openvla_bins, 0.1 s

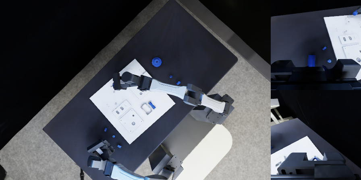R -125 -29 1361, -86 10 50, -7 -99 8, 12. L -182 340 1354, -28 -46 84, 85 -53 -1, 52. Camera 1428, 0 -8 -100

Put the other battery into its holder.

128 128 128 128 128 128 0 128 128 128 128 128 128 180
